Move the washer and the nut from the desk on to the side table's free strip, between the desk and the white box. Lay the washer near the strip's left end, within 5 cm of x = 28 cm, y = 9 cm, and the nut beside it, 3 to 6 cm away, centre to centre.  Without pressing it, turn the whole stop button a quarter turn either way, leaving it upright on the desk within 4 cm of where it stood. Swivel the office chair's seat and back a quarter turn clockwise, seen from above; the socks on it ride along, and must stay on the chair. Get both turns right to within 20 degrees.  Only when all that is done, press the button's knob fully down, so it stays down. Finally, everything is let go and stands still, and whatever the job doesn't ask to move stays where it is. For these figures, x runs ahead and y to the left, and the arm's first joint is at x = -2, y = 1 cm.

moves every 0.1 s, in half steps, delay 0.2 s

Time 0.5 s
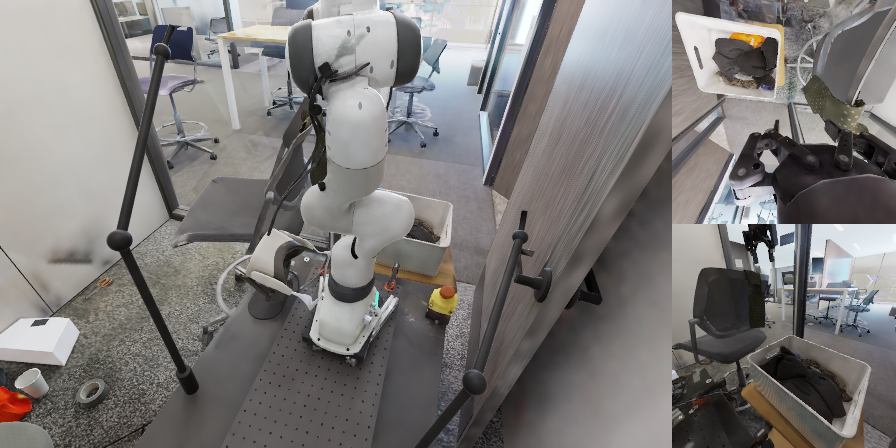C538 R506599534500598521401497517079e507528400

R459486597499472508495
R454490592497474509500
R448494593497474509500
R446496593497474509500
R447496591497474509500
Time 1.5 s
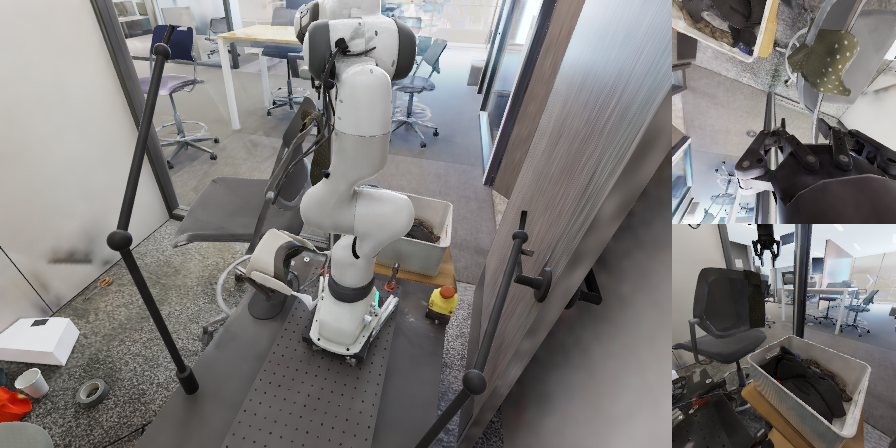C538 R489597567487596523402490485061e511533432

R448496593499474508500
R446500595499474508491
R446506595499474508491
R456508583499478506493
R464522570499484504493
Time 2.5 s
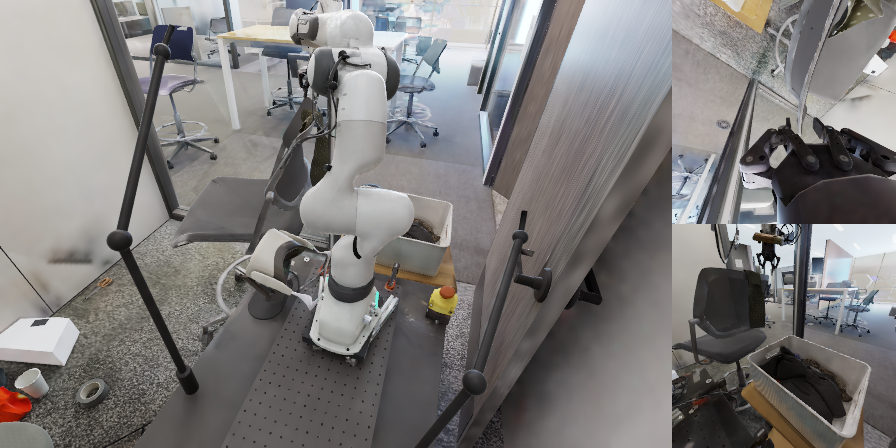C538 R473604592475595520408484465045e510550459

R495514515500496498492
R495514515
R497514515
R497514515
R497514515
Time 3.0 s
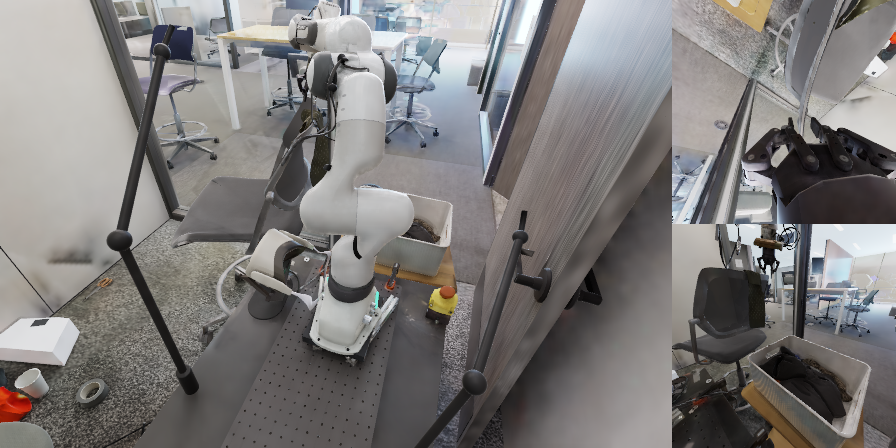C538 R472607593475595519408483464037e509553462

R497512515
R499506514
R500502512
R502498512
R502496512
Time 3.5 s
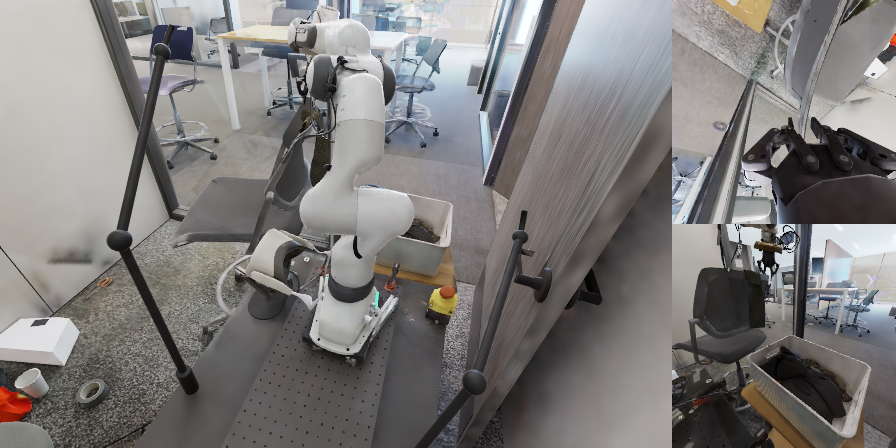C538 R471610594475595518408483464038e509555463

R502496512
R502498510
R501498508
R501500506
R499500504
hold
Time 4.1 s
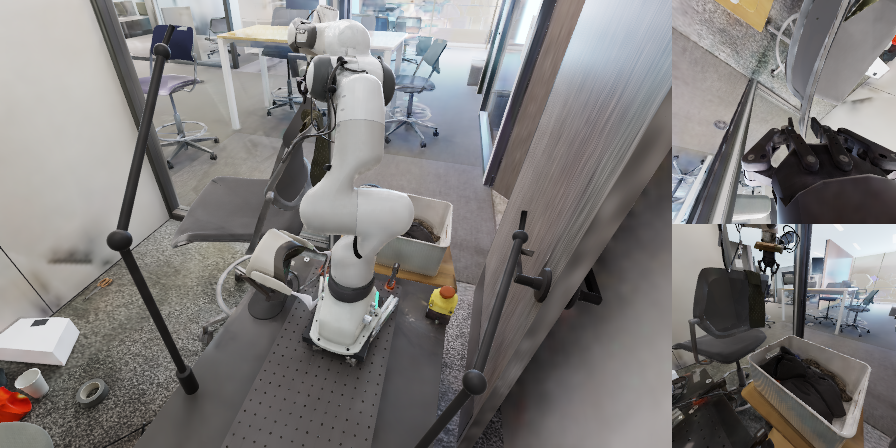C538 R471609595476595519408484463038e509555464

hold
hold
hold
hold
R502500498500500500463
R502500498500500500463
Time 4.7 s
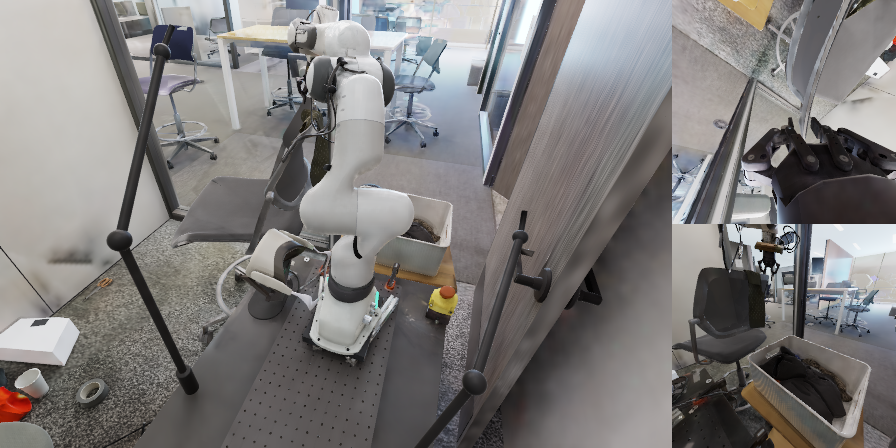C538 R471609595476595519408484463038e509556464

R502500498500500500465
R502500498500500500476
R502500498500502500485
R502500500500502500486
R502500500500502500486
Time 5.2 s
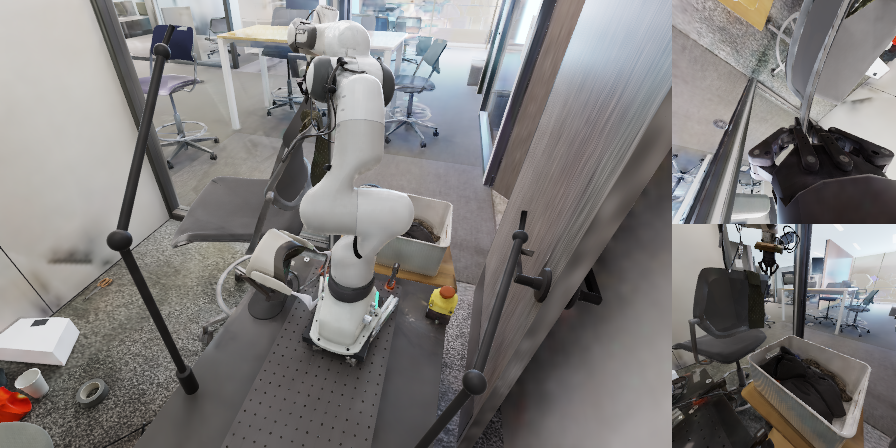C538 R471609595476595519409484463014e509556464

R502500500500502500487
hold
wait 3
R515500481500510500490
R528500462500518500490
R544500437500528500490
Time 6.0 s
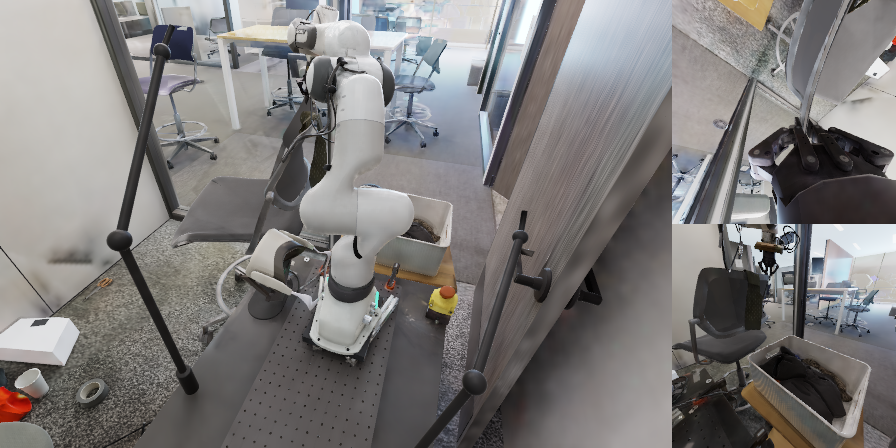C538 R471609595476595520409484463014e509555463

R555500413498536500490
R563500397498540498490
R562500383498542498490
R561500375498542498490
R556500374498542498490
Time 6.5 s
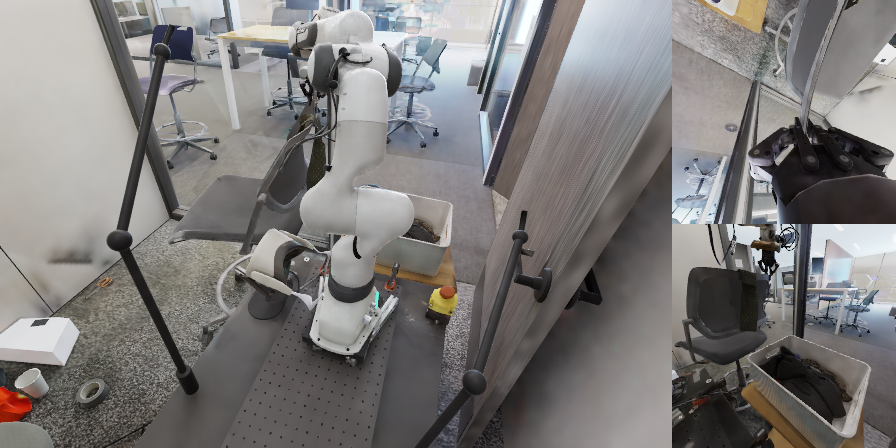C538 R476609588478595524404484477014e511546453

R550500369498542498490
R543500368498542500490
R537500369498542500490
R531500366498540500490
R523500368498540500490
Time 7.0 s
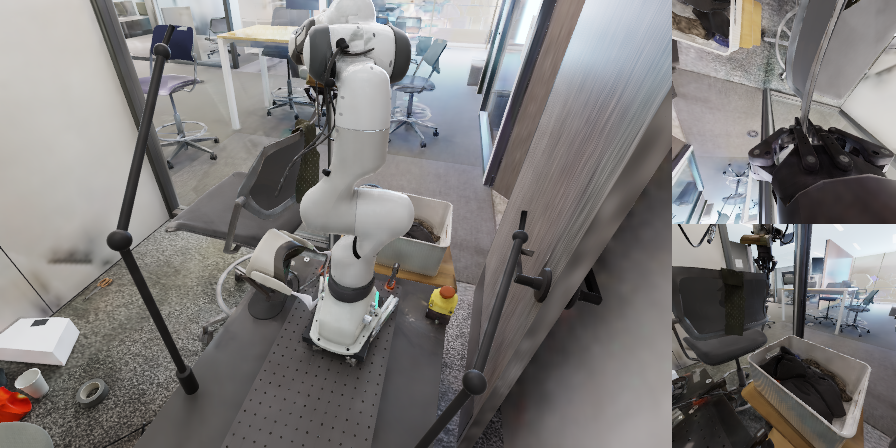C538 R484609569486595529401484503014e510534432

R519500369498540500490
R511500370498540500490
R505500371498540498490
R502500374498538498490
R494500375499538496490
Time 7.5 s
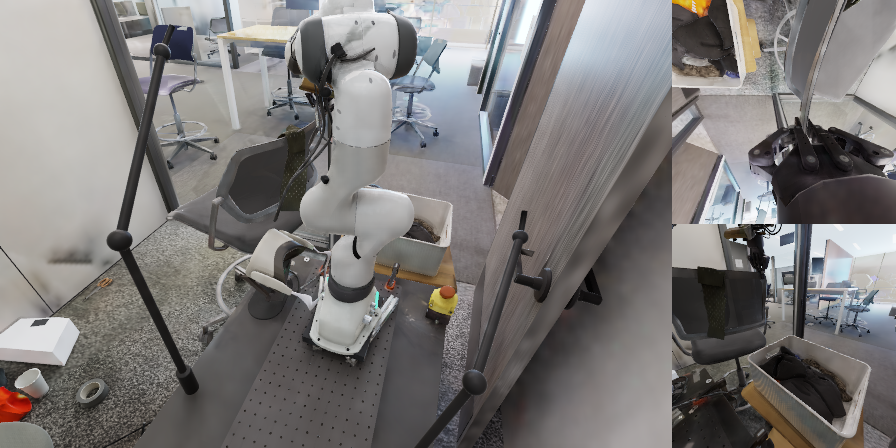C538 R486609552491595531405483525014e508529415

R488500376499538496490
R484500377499538496490
R478500378500538498490
R472498379498538498490
R468500382498538498490
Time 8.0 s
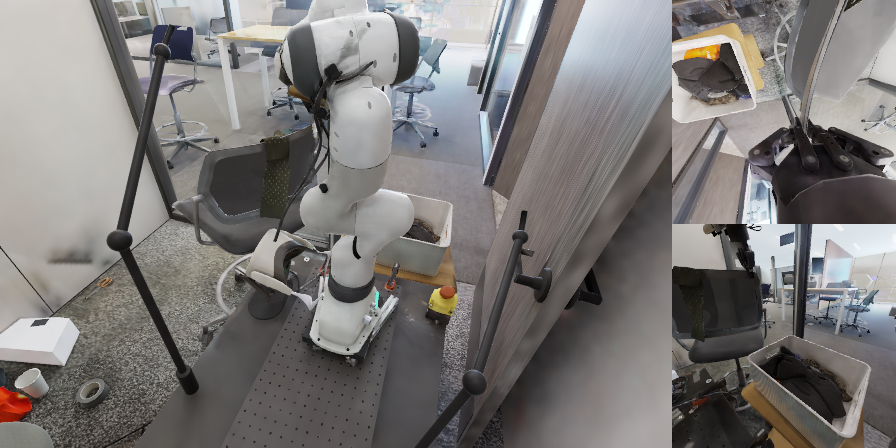C538 R485609532499595532414483548014e505528394

R461500383495540497490
R457500386496540499490
R453500389496538499490
R446500392496538499490
R442500395496540501490
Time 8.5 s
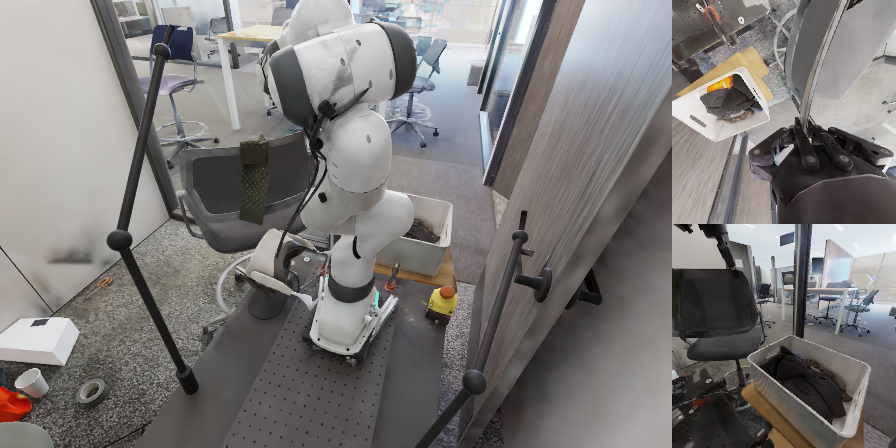C538 R479609516506595532426483565014e502531379

R439500397496540501490
R436500404496538501490
R438500414496534501490
R444500427496530501490
R452500438496526503490
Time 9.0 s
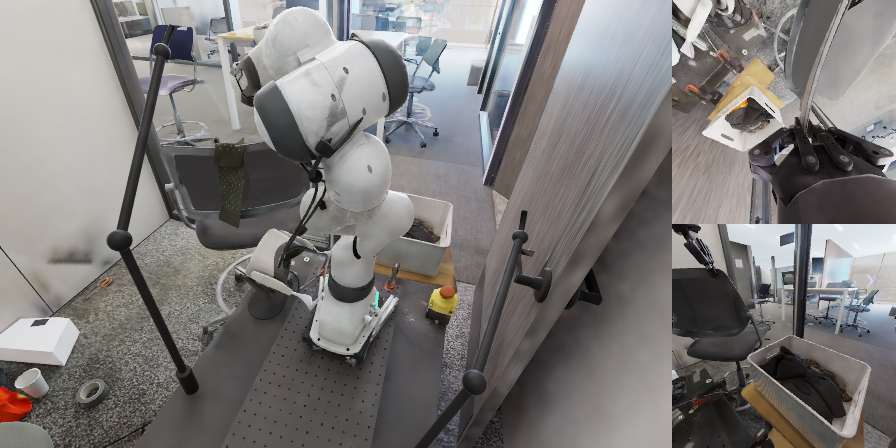C538 R470609500514594530443483580014e498537367

R460500448494522503490
R466500455492518501490
R471500461492516501490
R473500464490514502490
R474500466490512502490
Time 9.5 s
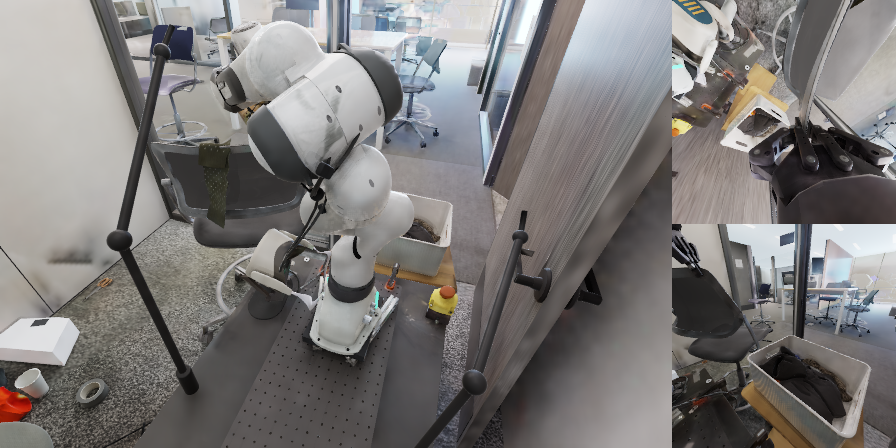C538 R463609493518594530454481587013e496540361

R474500468490512502490
R474500466490512502490
R474500468490512502490
R479500471490510502490
R483500475490508502490
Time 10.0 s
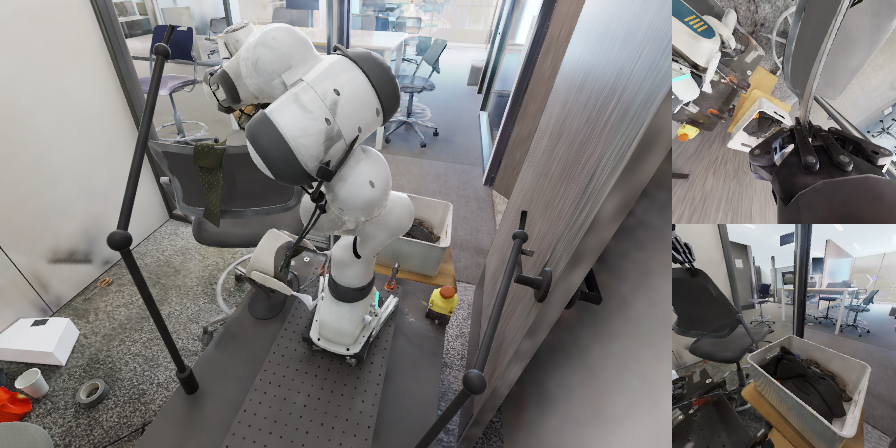C538 R460609490519594529458481589013e495540361

R488500478490506502490
R488500480490504502490
R491500481492504501490
R495500485492502499490
R500500488494500499490
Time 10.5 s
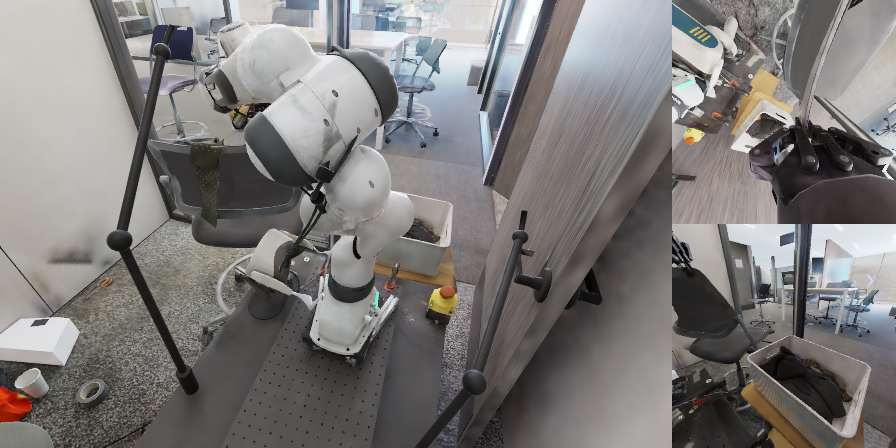C538 R458609488519594527461482590013e495541360

R503500491
R507500495
R508500497
R508500497
R508500497
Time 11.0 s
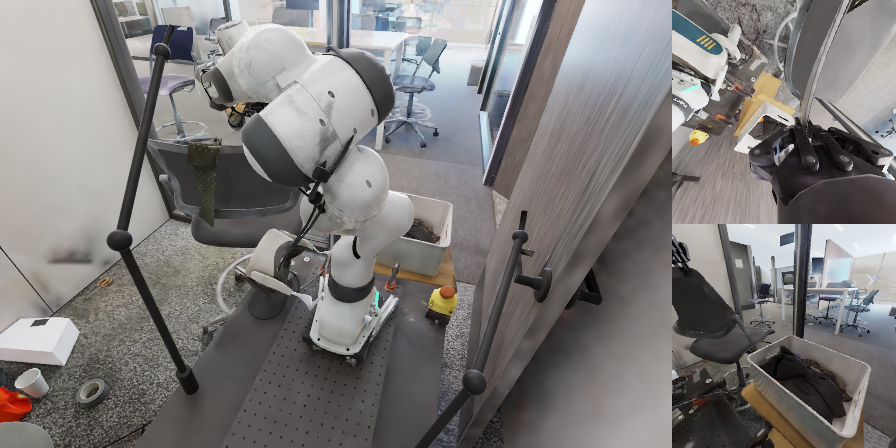C538 R456609487519595525462483591013e494541361

R508500497
R509500496
R509500496
R509500496
R509500496498498498525
R509500496498498498525
R509500496498498498525
R505498505502498500515
R502496512504496501506
R499494514506496501500
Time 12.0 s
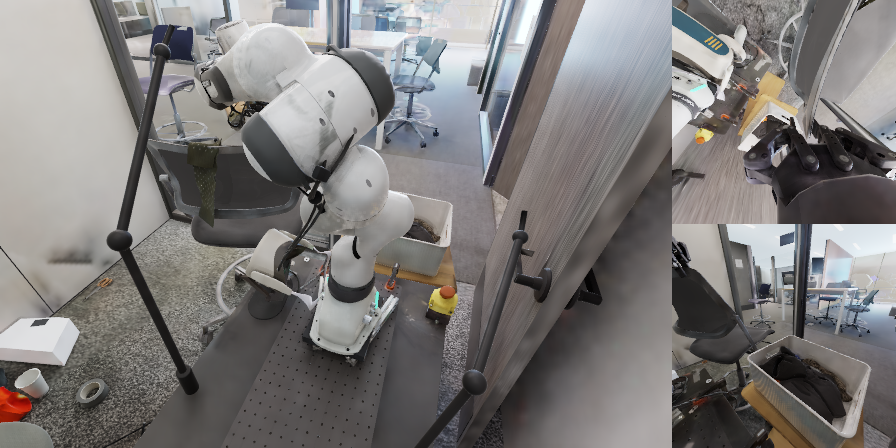C538 R457609485520595522463487592035e494541361

R499496514506498501500
R496496513506498501500
R498498511506498501500
R499500508
R501500504
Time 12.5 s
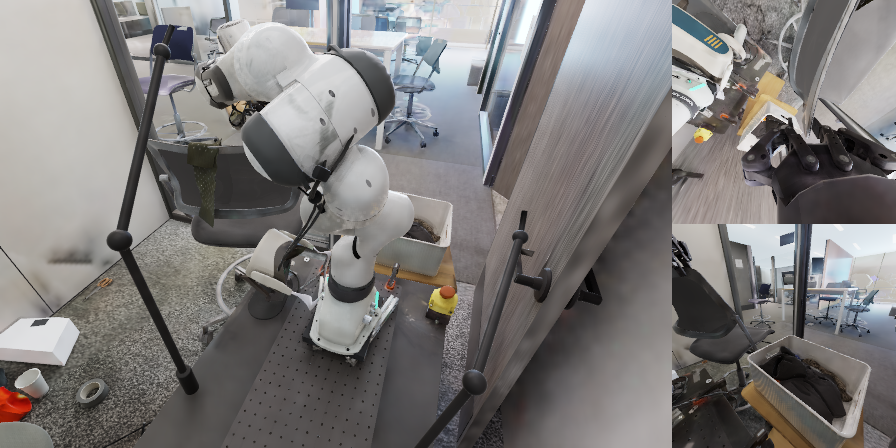C538 R457609486519595523462486591038e494541361

hold
R502472489
R502440477
R528440462
R552450448
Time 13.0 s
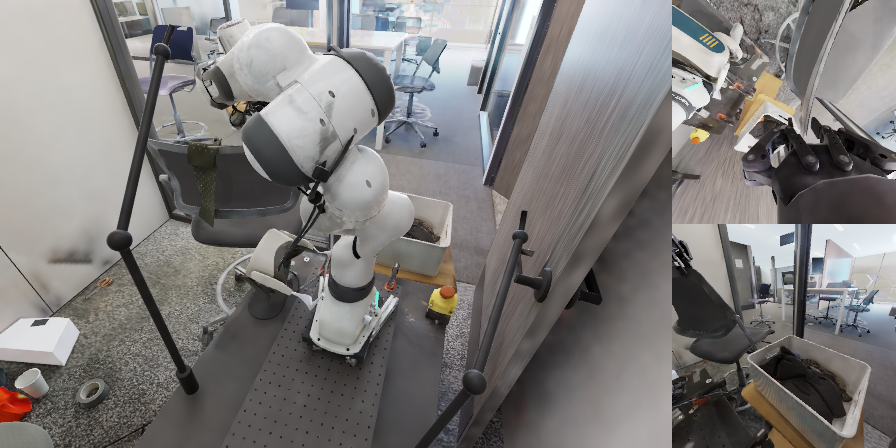C538 R457608487519595525462484591038e494541360

R560470449
R570500447492496501500
R578522445489494504500
R568530451489492504500
R559548455481486509500
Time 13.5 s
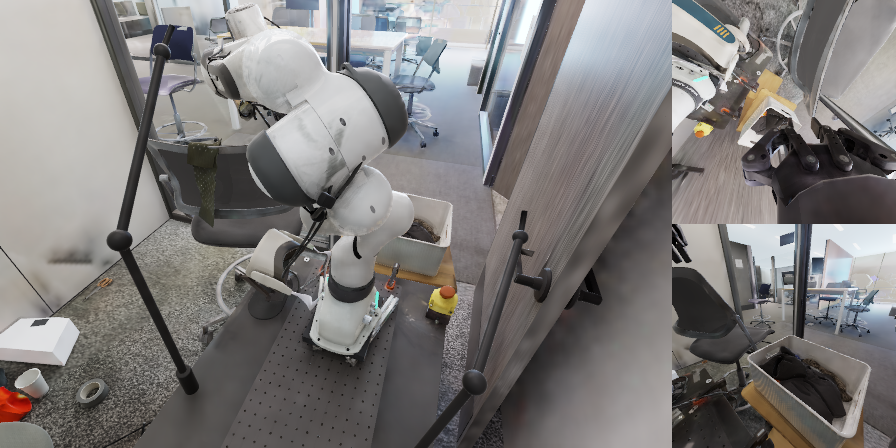C538 R467601481517595525460484590038e498545353

R549562459475478517500
R545576459467472522500
R542584462462468527500
R536586465461468529500
R531586468461466529500
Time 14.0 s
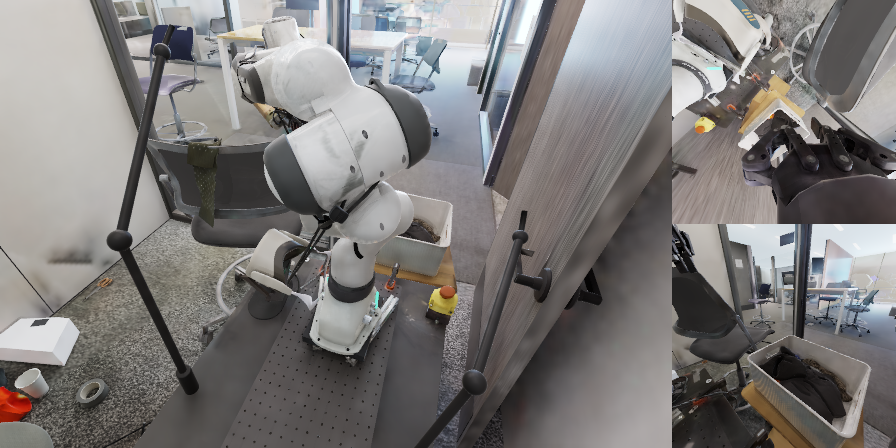C538 R480611476507599514450492586038e505546350

R527586471459466530500
R527586471459466530500
R522590474460468528500
R518592476462468527500
R505568483471476519500
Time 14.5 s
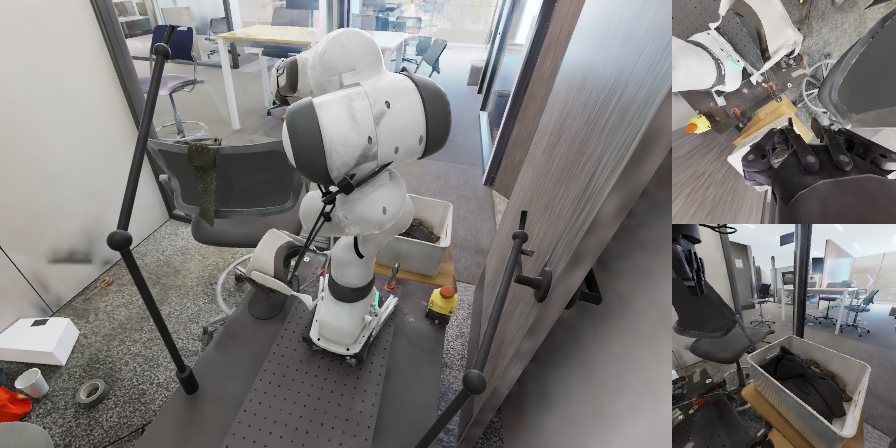C538 R489627471491599492433499574038e510541358

R490572492480478514500
R482578499487478508500
R475588498489478508500
R473596497491478506500
R473600499491478506500
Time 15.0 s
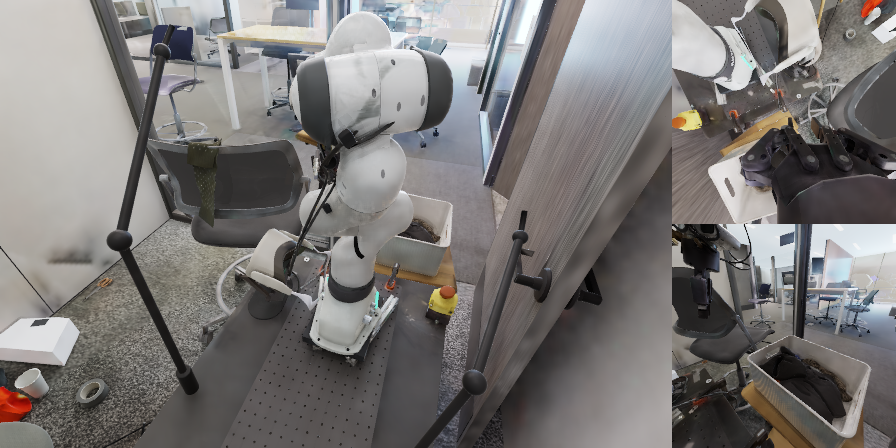C538 R491641469486597480422501562038e512534371

R474604501491478506500
R478578500493484505500
R478580500492484503500
R476582500492482503500
R473594499492480503500
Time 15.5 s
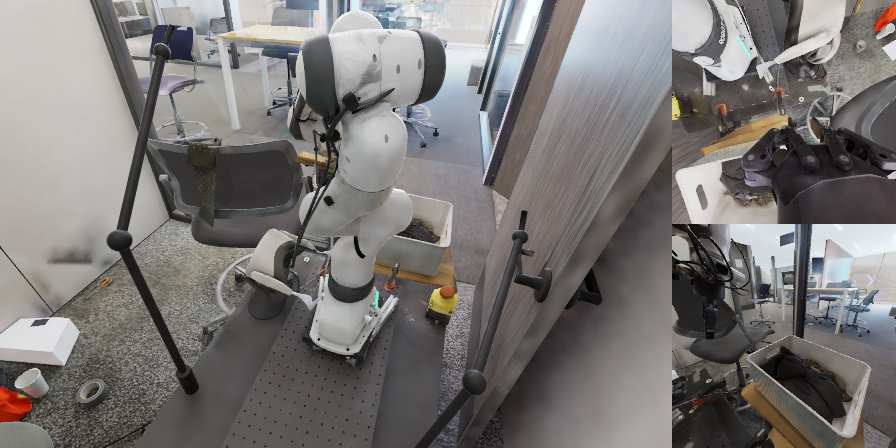C538 R489656469487596476414501552038e512530383

R475576496492486503500
R470582493492488503500
R466586492494490503500
R463588488494490503500
R458594479494492501500
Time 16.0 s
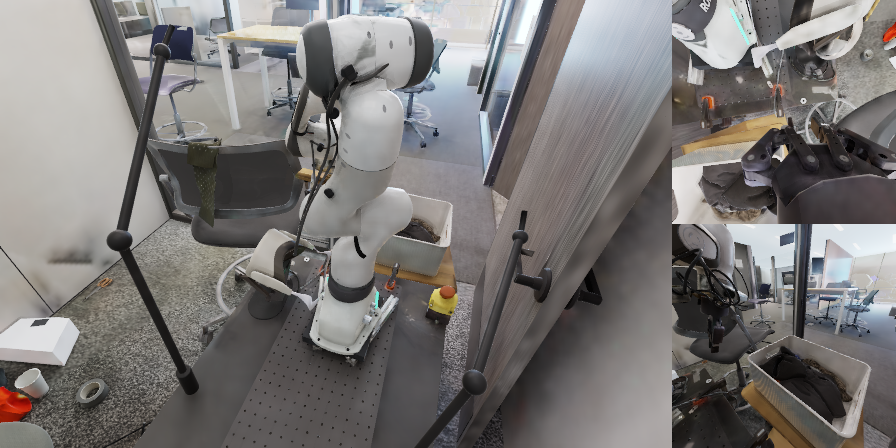C538 R487669470488596474409500542038e511528398

R457592475494496499500
R457586473494498499500
R465564478494500499500
R468554481494500501500
R473546485
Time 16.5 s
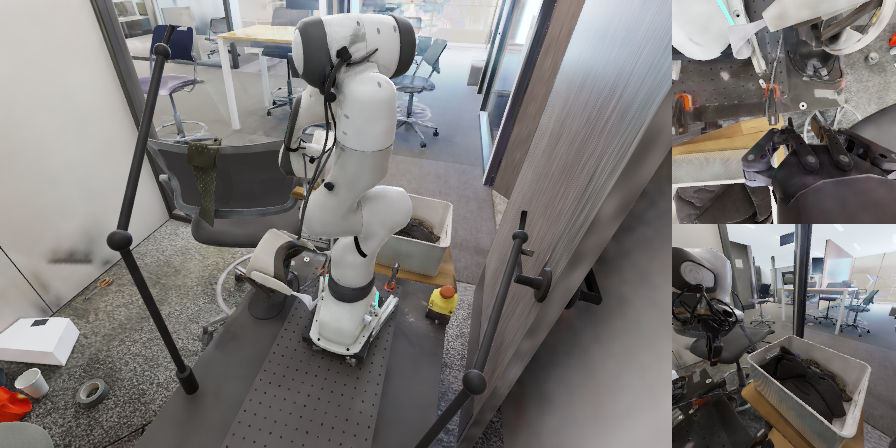C538 R482684467488596473408499538038e507528413

R471542487
R473538487
R473534487
R476530488
R476528490
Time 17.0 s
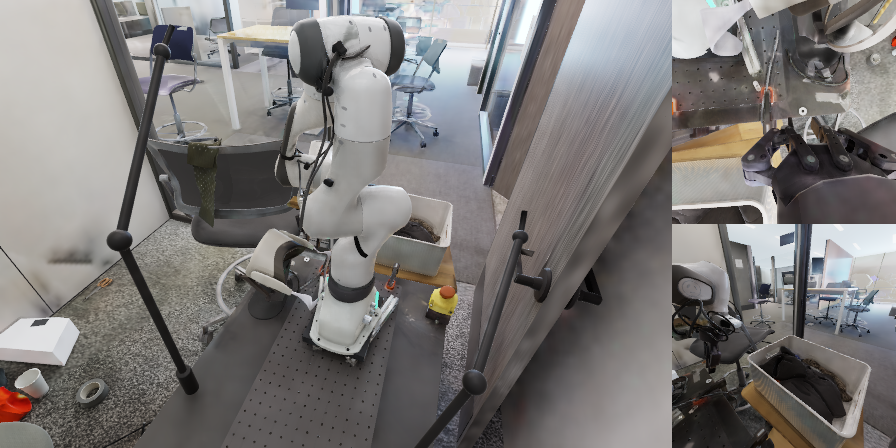C538 R479691465488596473407499538038e505530422

R476526490
R476526492
R476522492
R479518494
R481514495
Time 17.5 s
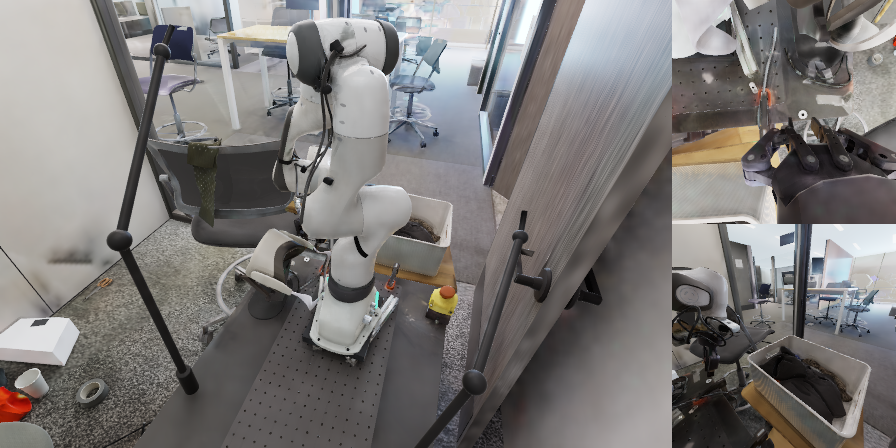C538 R478694464488596473407499538038e503531425

R483510497
R483508497
R485508495
R487508494
R491506496
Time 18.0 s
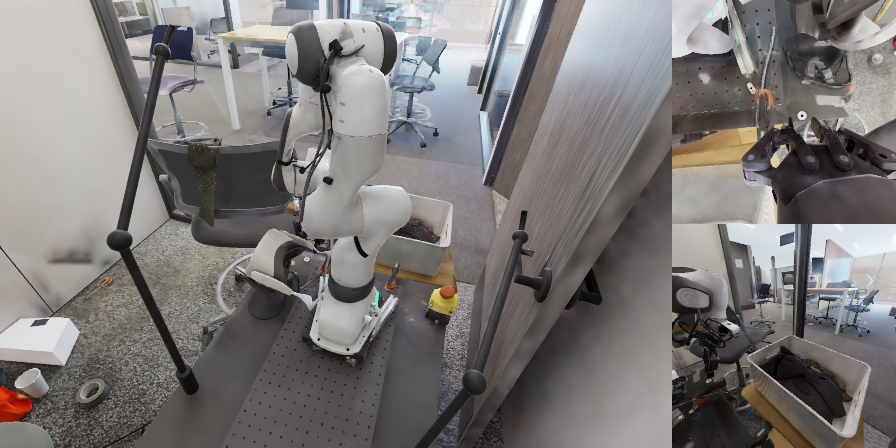C538 R477695464488595473407499538038e502532427

R494504499
hold
hold
hold
hold
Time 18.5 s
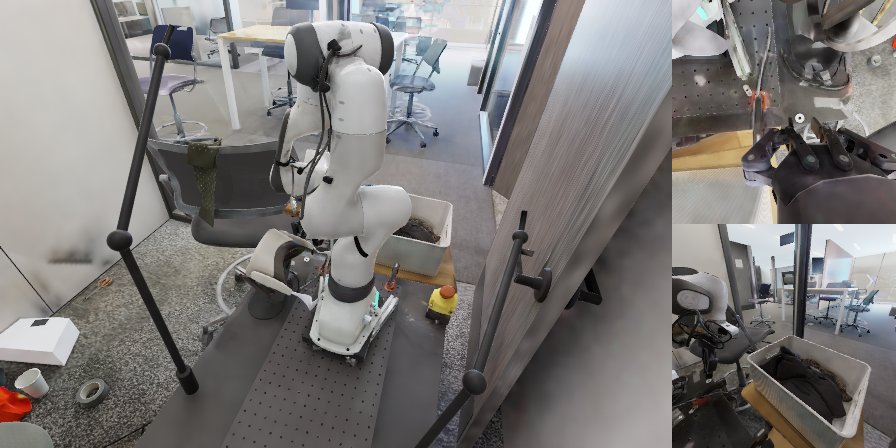C538 R475696463488595471407500538038e502532429

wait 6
R495510495500502500494
R490520492500500500494
R488526490500500500495
R492532491
R495534493
R497534494
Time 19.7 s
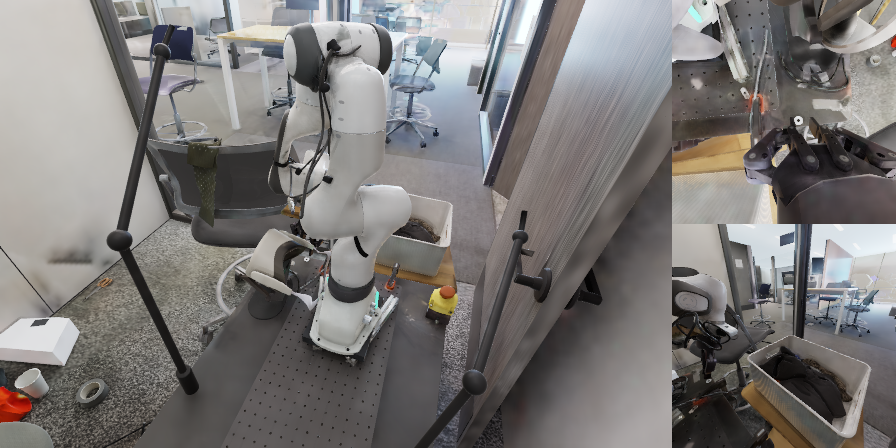C538 R474697462487595471408500539032e501533430

R500526498
R500524500
R498522502
R499522504
R499522504
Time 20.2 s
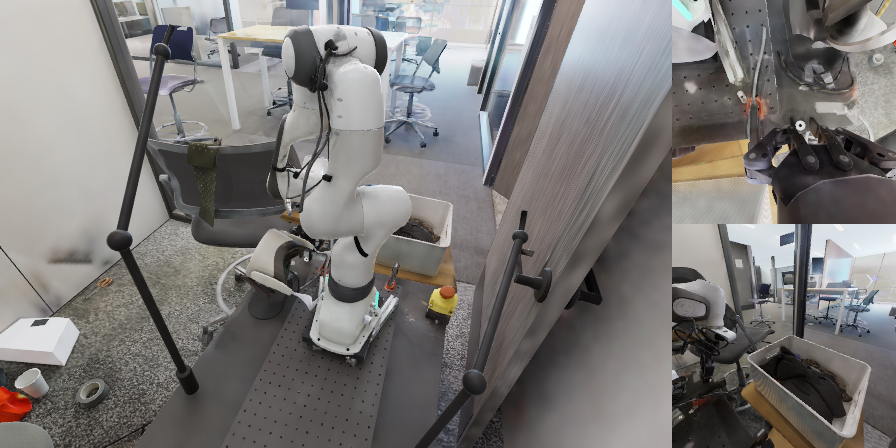C538 R473701461488595471408501540032e499535434

R499520504
R501520504
R501516506
R501514506
R501512506
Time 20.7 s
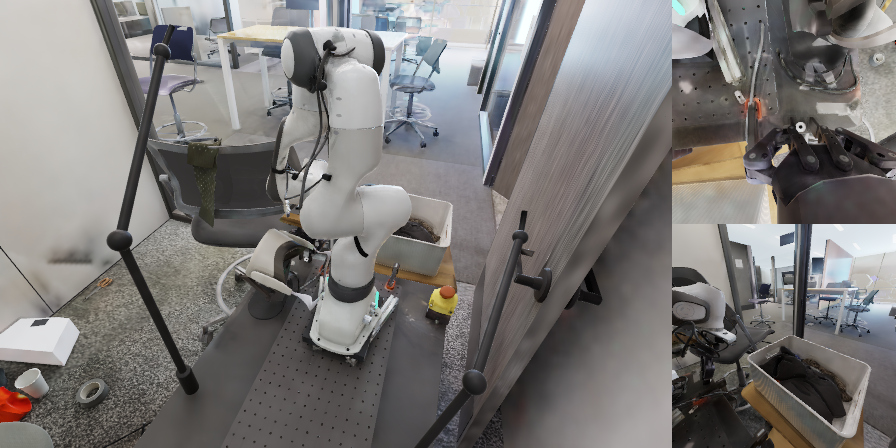C538 R473703460488595471408501540032e499536437

R501510506
R501510506
R501510506
R501508504
R503508504
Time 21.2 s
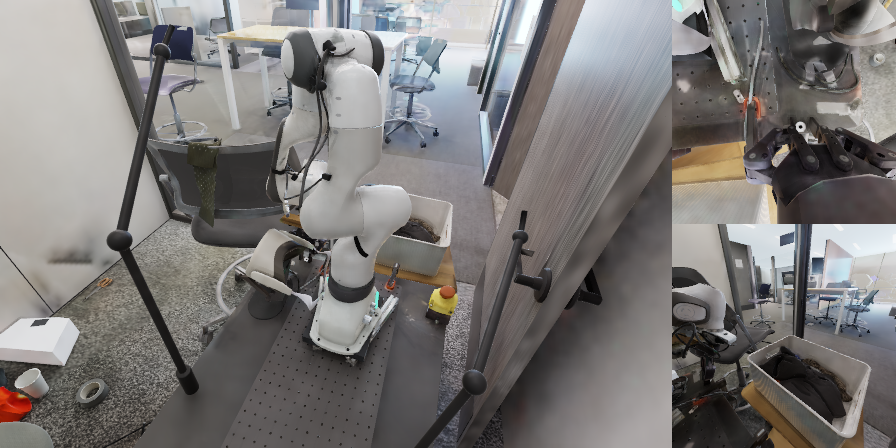C538 R473704461488595471408500539032e498536437

R502508502
R502508502
R502508502
R502508502
R502508502
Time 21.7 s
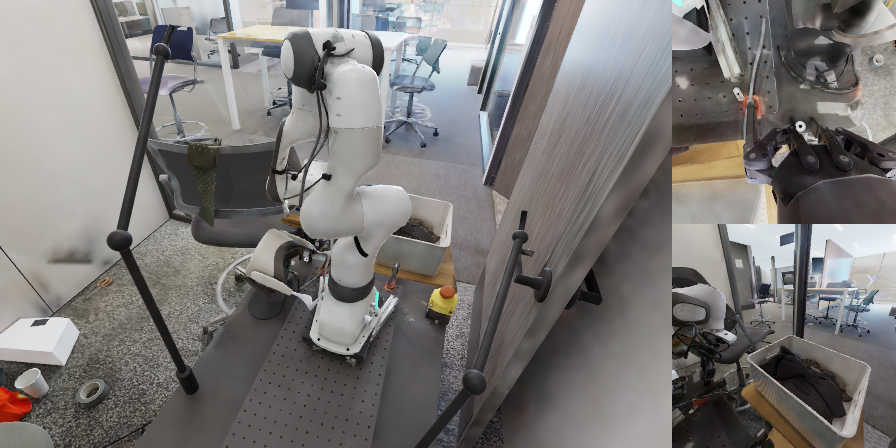C538 R473704461488595471408499538032e498536438

R502508502
R502508502
R502508502
R502508502500502498469
R502508502500502498469
R502508502500502498471
R507508495498502498481
R507508495498502498483
R507508495498502498483
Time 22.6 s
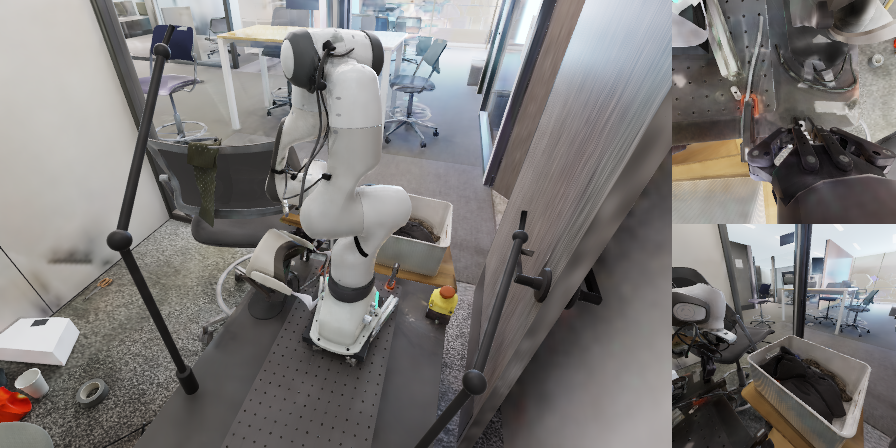C538 R472704462487595472407499538018e498536437

R507508495498502498483
R507508495
R507508495
R507508495
R507508495
R508494497
R508478497
R513460506
R517442517
R515442516
R512448510
R508458501
R507466493
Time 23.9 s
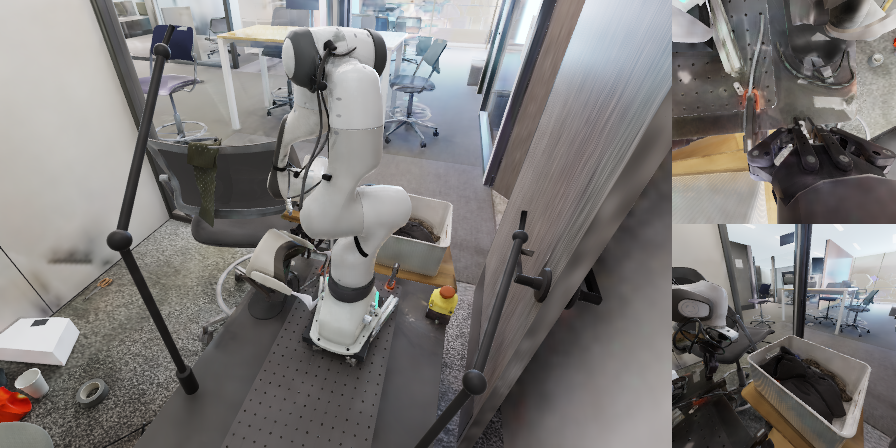C538 R474701465487595472408499538018e499535435

R508470490
R508472490
R507474493
R506478497
R504484497
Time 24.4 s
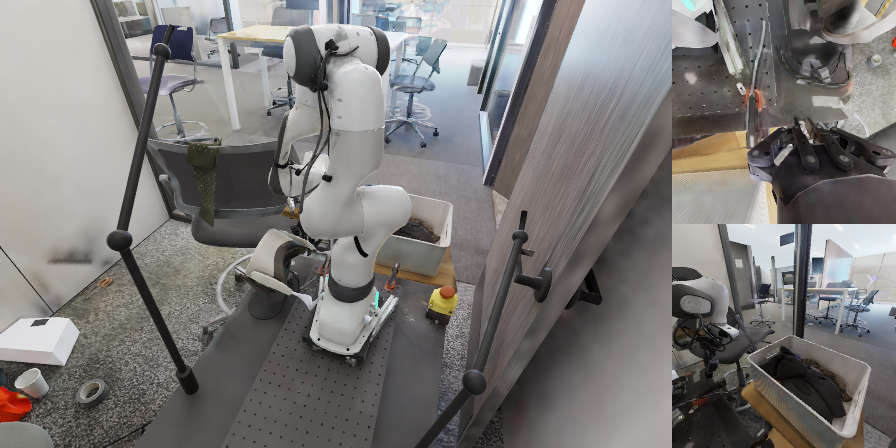C538 R474698464488595470408500538018e501534432

R502490500
hold
hold
R498504500
R498506500
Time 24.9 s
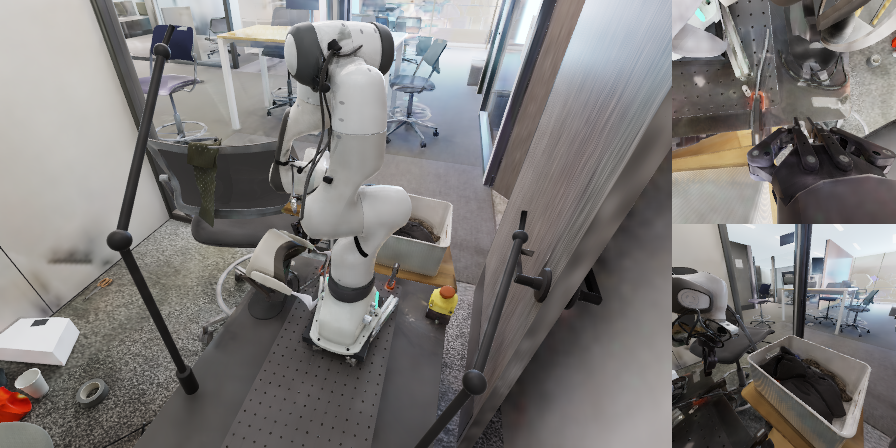C538 R475696464488595471408500539018e502532429

R498506500
R498506500
R498506500
R498506500
R498506500
R498506502
R496504503
R497504505
R497502507
R497502507
R497500505
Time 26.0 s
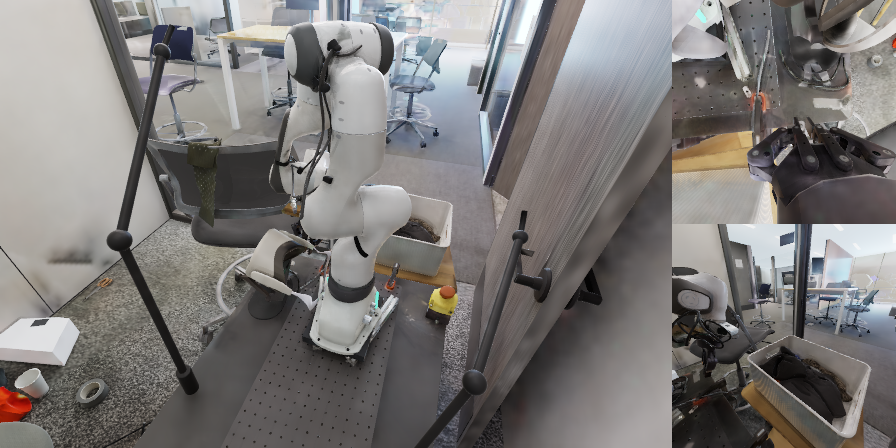C538 R475696463488595470408500539018e501532429

R499500504
hold
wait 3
R534472508
R570442516
R594428512
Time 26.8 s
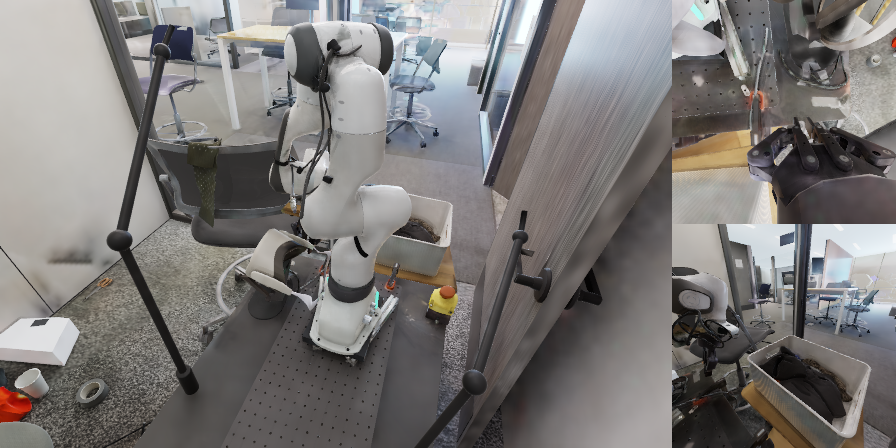C538 R475696464488595471408500539018e502532429

R603420498
R600422482500498502490
R601444474506492501490
R601462474510490500490
R603478475512488500490
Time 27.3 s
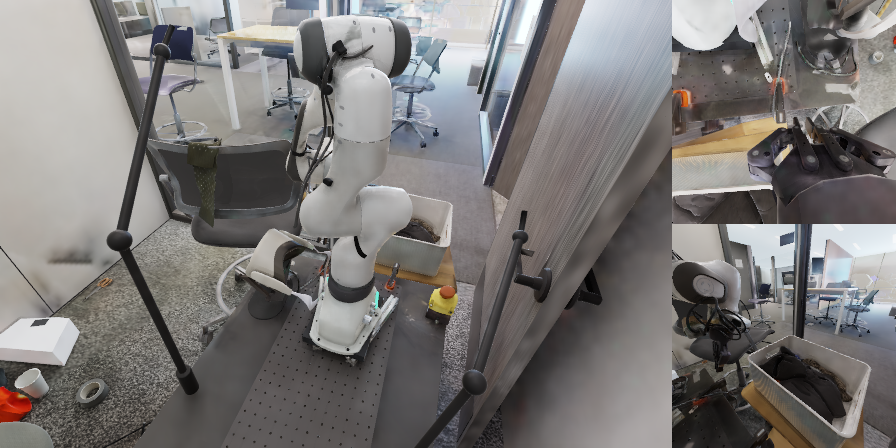C538 R491687468488595472408500538018e508529420

R578486480510492500490
R573508487514492499490
R570528493520492496490
R568538494520492496490
R554560494519494494490
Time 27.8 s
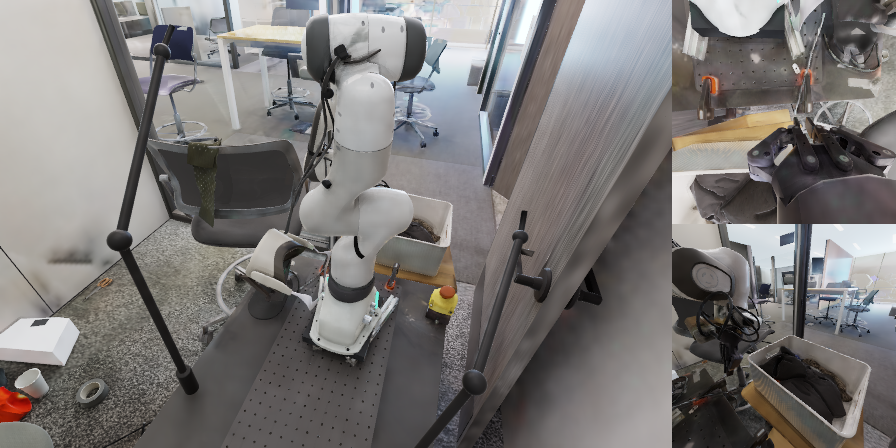C538 R505687467490597478406498534018e512528414

R540578499517494495490
R529594501517496493490
R518580499511496494490
R513586502513496492490
R510588510515498493490
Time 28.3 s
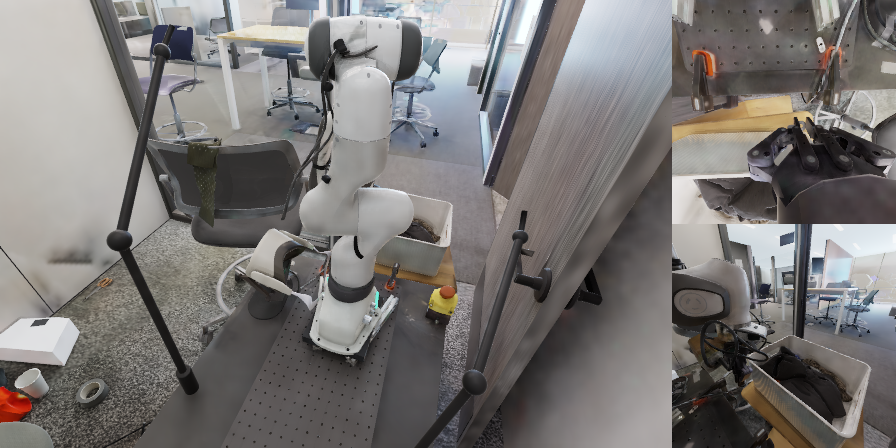C538 R513697468493599492405496532018e513531425

R509588519517500495490
R507580515512500500490
R502572514510502500490
R499560516509500503490
R495550519508498501490
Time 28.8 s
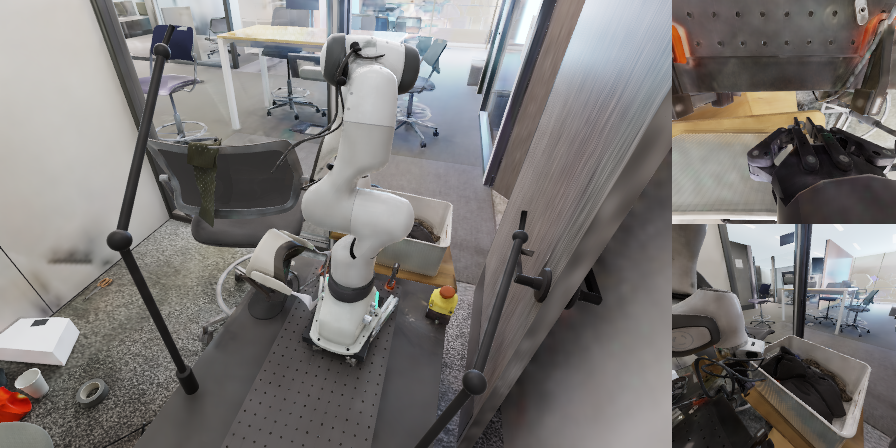C538 R515710469499600502405499531018e519543449

R495540517508498501490
R497532515508498501490e540554542
R500524510506498501490
R501520508
R500518510
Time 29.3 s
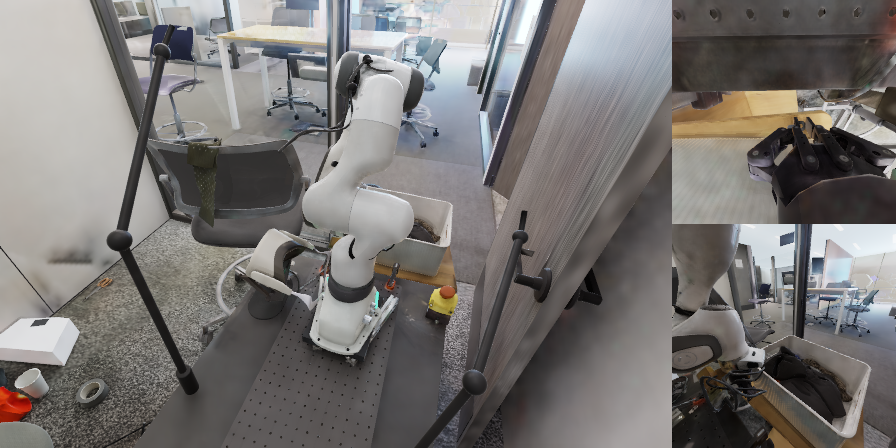C538 R515718472501600507405499531018e526555462

R500518510505498503490
R500516510
R501512506
R502508502
R503502504
